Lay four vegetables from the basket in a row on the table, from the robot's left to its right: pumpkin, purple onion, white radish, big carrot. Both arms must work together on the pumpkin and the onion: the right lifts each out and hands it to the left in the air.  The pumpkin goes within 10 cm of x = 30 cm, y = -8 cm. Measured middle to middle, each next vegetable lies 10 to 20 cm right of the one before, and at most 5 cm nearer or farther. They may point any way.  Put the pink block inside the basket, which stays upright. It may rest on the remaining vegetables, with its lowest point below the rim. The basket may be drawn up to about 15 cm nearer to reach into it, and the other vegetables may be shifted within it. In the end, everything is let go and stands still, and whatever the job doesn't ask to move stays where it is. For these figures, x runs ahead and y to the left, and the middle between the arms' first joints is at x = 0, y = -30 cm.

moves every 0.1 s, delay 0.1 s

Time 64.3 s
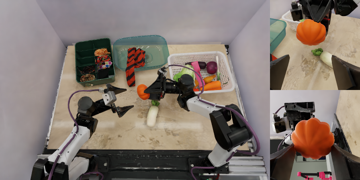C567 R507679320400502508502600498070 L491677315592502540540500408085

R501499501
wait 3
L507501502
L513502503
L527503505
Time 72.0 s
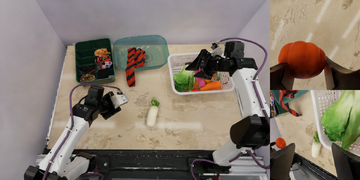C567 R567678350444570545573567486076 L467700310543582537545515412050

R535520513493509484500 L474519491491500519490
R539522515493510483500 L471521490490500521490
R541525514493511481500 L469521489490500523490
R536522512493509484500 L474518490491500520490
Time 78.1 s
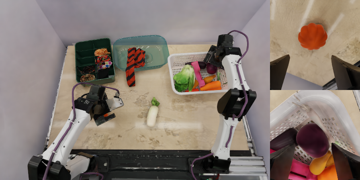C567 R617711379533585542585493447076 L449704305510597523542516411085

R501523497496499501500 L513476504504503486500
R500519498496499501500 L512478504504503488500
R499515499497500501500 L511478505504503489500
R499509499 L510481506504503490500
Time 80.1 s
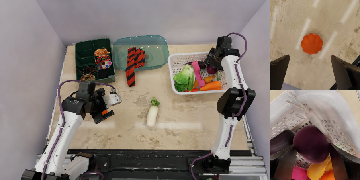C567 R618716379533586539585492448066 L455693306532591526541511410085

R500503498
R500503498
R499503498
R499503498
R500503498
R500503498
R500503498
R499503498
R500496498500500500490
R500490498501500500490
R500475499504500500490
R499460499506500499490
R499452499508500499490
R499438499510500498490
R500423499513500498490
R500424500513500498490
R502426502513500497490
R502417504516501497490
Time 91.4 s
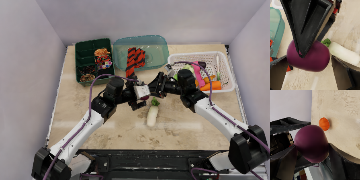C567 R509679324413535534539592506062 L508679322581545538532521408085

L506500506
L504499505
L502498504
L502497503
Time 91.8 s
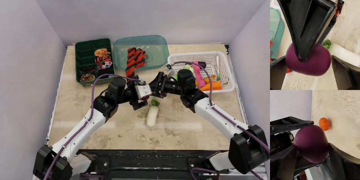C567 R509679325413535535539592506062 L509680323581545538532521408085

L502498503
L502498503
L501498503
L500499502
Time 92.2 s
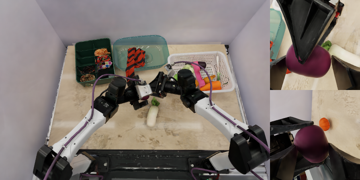C567 R509678325413534535539592506062 L510679323581544539533521408085

L499500502500500500460
L499500501500500500460
L500500499499501499460
L500500499499501499460
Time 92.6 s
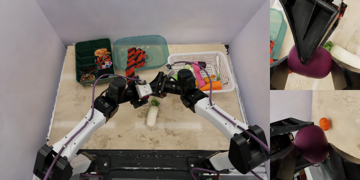C567 R509678325413534534538592506062 L509679324580544540534522409075

L500500499499501500460
L501500498499501500460
L502500497
L501500498
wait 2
L501500498
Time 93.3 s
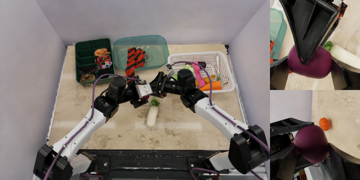C567 R509678325413534535539592506061 L509679324580544540534522408074

L501500498
hold
hold
R500500499500500501516
R500500499500500501516
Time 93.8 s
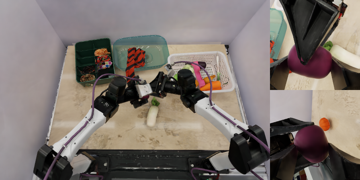C567 R509678325413534535538592506061 L509679324580544540534522408074

R500500499500500500515
R500503498
R501505497 L498502502
R501505497 L498502502
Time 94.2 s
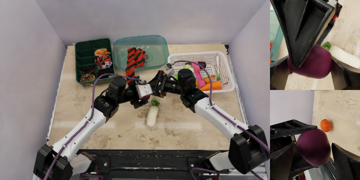C567 R508677325412532535537592508076 L510679323582544538532521408074

R501505498 L498502502
R507503495 L492499500
R513500493 L487496497
R526496489 L477499491499497501490
R538490485498501499500 L468501485498497501490
R542488485 L465503483498496501490
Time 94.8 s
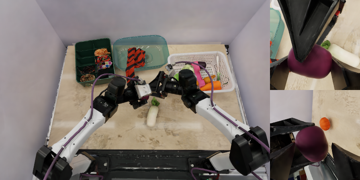C567 R511677324413534535538592506076 L508678322581544539533520408074

R541492489498503496472 L470522480493496503490
R536500492495504493472 L476539480490495504490
R537509495491507490480 L479553481487494505490
R528509496492505491500 L482544485489494504490
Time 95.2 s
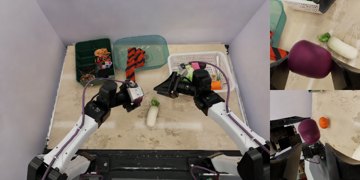C567 R523673323416536540541591503049 L500682318578547541537517409074

R527506500493507491500 L482538489491492504490
R526501504495508490500 L481536492492491503490
R530499508496511489500 L478544490491489504490
R525497508498509490500 L481535493494491503490
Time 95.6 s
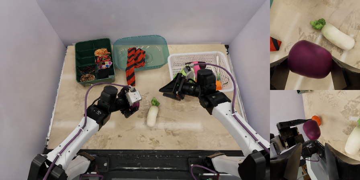C567 R530676322422547541548588491049 L496694314574555538542507409074

R527499508497510489500 L483534496495491503490
R530501508495511488500 L485535498496492502490
R532501509494512488500 L484539497496492502490
R539503511493515486500 L486547497496493502490
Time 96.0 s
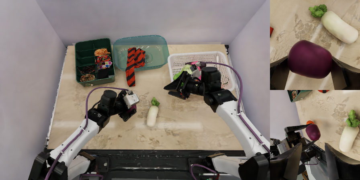C567 R536676325430555546554582483049 L492704311570560539547502412074

R542506512491517484500 L489547499498494502490
R547509513489518482500 L493541502500496501490
R549512513488519481500 L494534504502497500490
R551517513486520480500 L496522505504497499490
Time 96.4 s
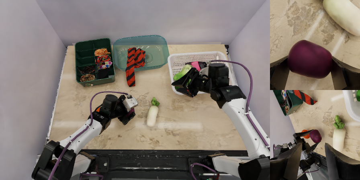C567 R547675329446566552560574469049 L490718309567565537550497414074

R552521511484520480500 L496514505505498499490
R552521510484520480500 L496508504504498499490
R553520510484521480500 L495506503503498500490
R553520509484521480500 L494506500
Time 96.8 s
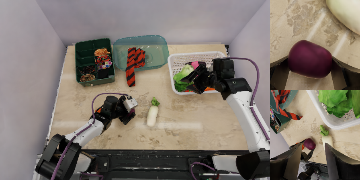C567 R560678334467579552564559451049 L490721311567563539551499414074

R553520508484522480500 L494507498
R554521508484522480500 L493508497
R555521506484522480500 L493508497
R556520506485523480500 L494507498
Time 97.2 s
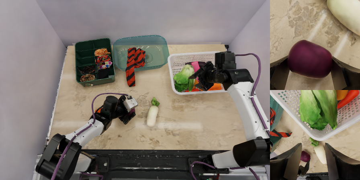C567 R570681338487587547562544436049 L490721311568562540551500414074

R556520505485523480500 L496504500
R556519504485523480500 L497503499
R556519504484523480500 L498503499
R556519503484523480500 L498503498
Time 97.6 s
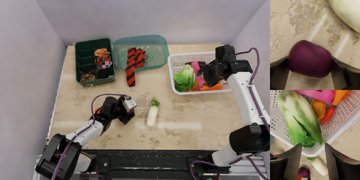C567 R585686343512592536553525419049 L489722311567562541552500415074

R553518500485522481500 L498503498
R544515495487518484500 L498503498
R539511492488515485500 L498503498
R535508492489513487500 L498503498
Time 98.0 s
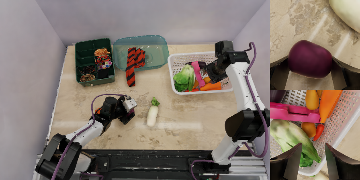C567 R596691347529593523541510409049 L489722311567562541552500415074

R533507494490512487500 L498502498
R531508493490511489500 L498503498
R528508490490510490500 L498502498
R523506489491508491500 L498502498
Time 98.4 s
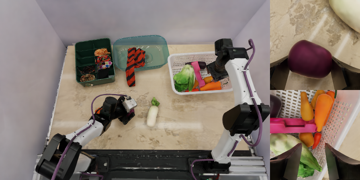C567 R602692349538591517533503406049 L489722311567562541552500415074

R522505489492508492500 L498502498
R521505490492507492500 L499502498
R522505491492507492500 L499502498
R523506491492507492500 L499502498
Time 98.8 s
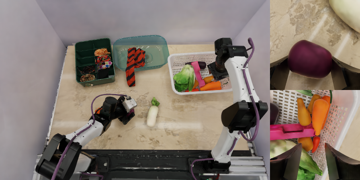C567 R604693350542590512529500404049 L489722311567562541552500415074

R520505490492506493500 L499502498
R517504488493505493500 L499502498
R515503488493504494500 L499502498
R514503488494503495500 L499502498
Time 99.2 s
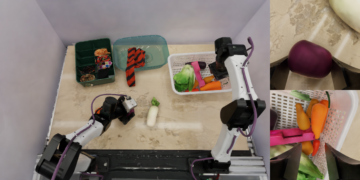C567 R606694350544589510526497404049 L489722311567562541552500415074

R513503489494503495500 L499502498
R513503489494503495500 L499502498
R512503491495503496500 L499502498
R508502493496502497500 L499502498
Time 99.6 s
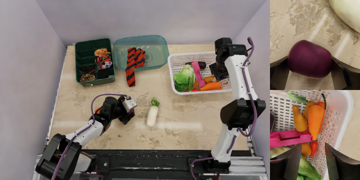C567 R608694348547588506525494403049 L489722311567562541552500415074

R504500497 L499502498
L499502498
L499502498
L499502498
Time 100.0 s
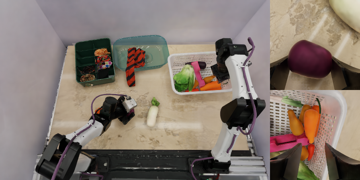C567 R610695347549587503523491403049 L489722311567562541552500415074

R498501501 L499502498
R498501501 L500501498
R498501501 L500501499
hold
R498501500
R498501499
R498501499
R499506499 L500501499500500500514
R500511500500501500500 L500501499500500500512
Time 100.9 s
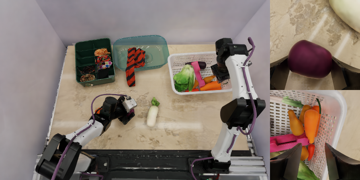C567 R610694347549587504523491403049 L489722311567562541552500415074

R503525501500503500500 L500501499500500500511
R506534505501506500500 L504494505503501498500
R509542507502507500500 L509480514507501495500
R512544510504507499500 L510474514507501495500
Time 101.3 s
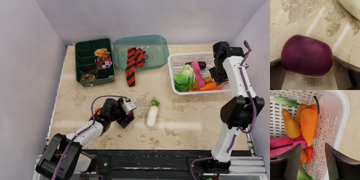C567 R610701346549587500521488403049 L486727307563568537553497415085

R512544509503506499500 L510459514507501495500
R512541508503505499500 L510444514507501495500
R510527509504503499500 L510446516508501494500
R508519507504502499500 L507444514508501495500
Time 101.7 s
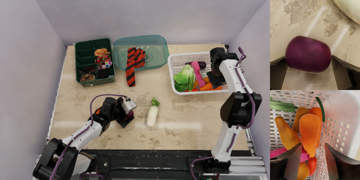C567 R612714347549587497516488402049 L486721308563568538553498415085

R508514506504502499500 L501448508505501496500
R507514504503502499500 L499447506503501496500
R507513502 L496439507505501495500
R507511502 L495441504505502495500
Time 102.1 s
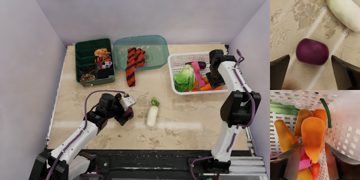C567 R612717348549587499516490402049 L485709309563567539554499416085

R507509501 L493447500504503496500
R507509500 L497457499504503496500
R506508499 L499462500503503496500
R506507499 L501466501504503495500
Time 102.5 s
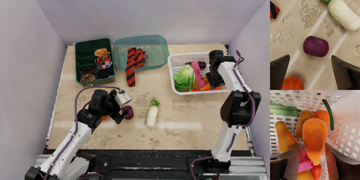C567 R613719349549587500516491402049 L481699308562567540555499416085

R506507499 L501465503505503495500
R506507499 L502464505507503494500
R505506498 L504464506507503494500
R504504499 L505466507507503494500
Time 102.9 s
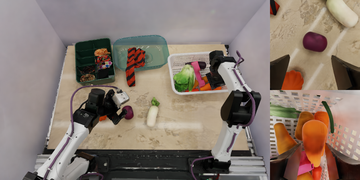C567 R613720348549587500515491401049 L478695307562569538555497416085

L505467507507503494500
L505468507508503494500
L505467507508503494500
L506468508508503494500
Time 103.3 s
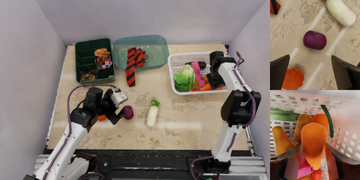C567 R614721348549587499514491401049 L477693306562569538555496416085

L508470509509503494500
L508473509508503494500
L509475509508503494500
R499499500499499500460 L509475509508503494500
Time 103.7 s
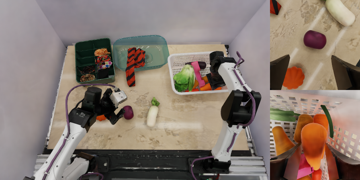C567 R614720348549587499514491401049 L476692306562569537554496416085

R499499500499500500460 L509475510509503494500
R499499500500499500463 L508477509508502495500
R499499500500500500464 L506483507507501496500
R500499500500499500464 L504490506505501497500
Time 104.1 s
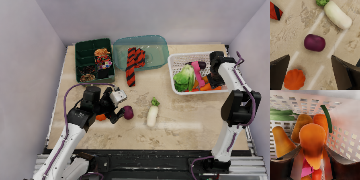C567 R614721348549587499514491401037 L478687307565565539553498415085

R499499500500499500464 L502496505503500499500
L501499503
L500501502
L499502501
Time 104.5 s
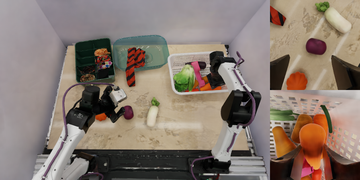C567 R614721348549587499514491401037 L479685308567562541552500415085

L499502500
L499502500
L499502500
L499502500
L499502500
L499502500
L499502500
L499502500
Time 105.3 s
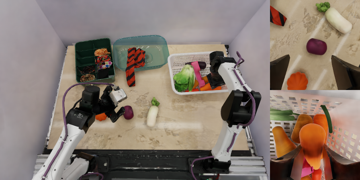C567 R614721348549587499514491401037 L479685309567562541552501415085

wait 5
R500492499
R500485499
R500466499501501500490
R500447501503500500490
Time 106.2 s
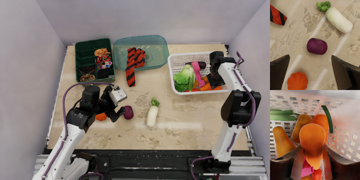C567 R614720348549587499515491401037 L479685309566563541552501415085

R500425502505500499490
R500413502506500499490
R499429499505501499490
R488440485503498499490
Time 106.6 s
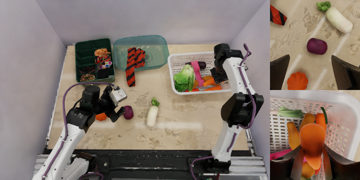C567 R615704351550587503515495401037 L479685309566563541553501415085

R475456470499495500490
R464468464497492500490
R459474466500490500490
R459483468501490500490
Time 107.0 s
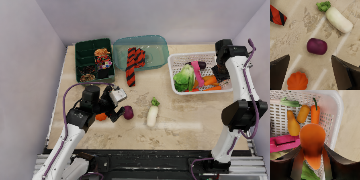C567 R608693344550586505520494402037 L479685309566563541553500415085

R473489478502494500490
R475491484503495500490
R472493485504494500490
R467494480504493500490
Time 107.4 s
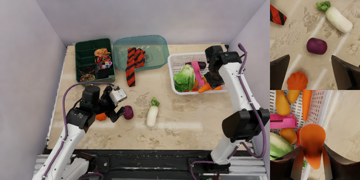C567 R597691335549587506530490405037 L479685309566563541552500415085

R472491485505495501490
R471490487506495501490
R471493486506496501490
R467498479504495501490
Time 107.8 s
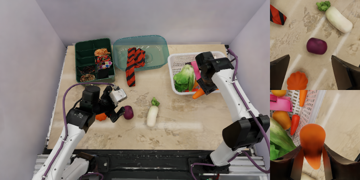C567 R588691328549587511539489409037 L479685309566563541552500415085

R472497484504496501490
R472501486505496502490
R474507486504496502490
R470514481503495502490
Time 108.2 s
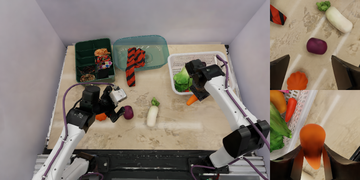C567 R579692321548587514547488412037 L479685309566563541552500415085

R474509488504496502490
R474513491505497502490
R476518492505498503490
R475526488504498502490
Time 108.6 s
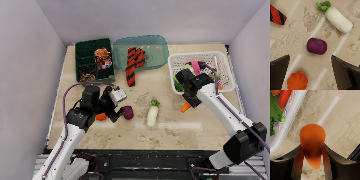C567 R571698315547587517553487416036 L479685309566563541552500415085

R478519493505498503490
R477520496506498503490
R479523498506499504490
R479528496505499504490
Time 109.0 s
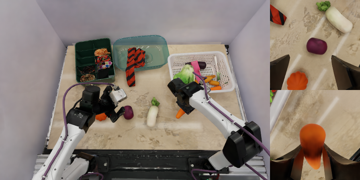C567 R566707310547586519558486420036 L479685309566563541552500415085

R481529497504499503490
R485527502505500503490
R488525505504502503490
R491522505503502503490
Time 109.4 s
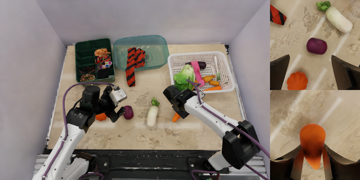C567 R562715307545587522561488421036 L479685309566563541552500415085

R492520506502502502490
R494517505502502502490
R494516504
R495515503
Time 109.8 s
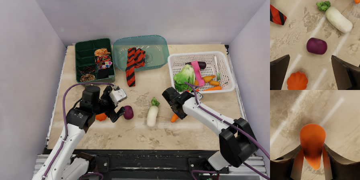C567 R561720308544587523560490421036 L479685309566563541552500415085

R496514502
R496514502
R496514502
R496511502
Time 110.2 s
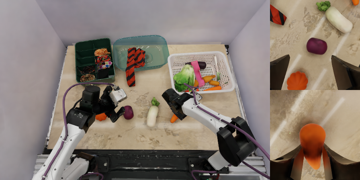C567 R561723307544587523560491421036 L479685309566563541552500415085

R496509502
R496509502
R496508502
R496508502
R496508502
R496508502
R495507502
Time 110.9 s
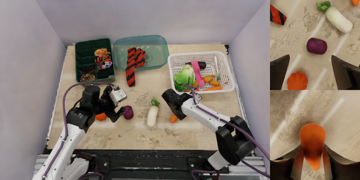C567 R562724307545586523560490421036 L479685309566563541552500415085

R495504501
R496500501
R497498500
R499497498
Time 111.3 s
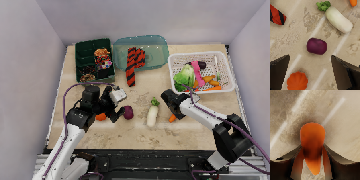C567 R560726308545586524559492420036 L479685309566563541552500415085

R501497497
R502497497
R502497498
R502497499
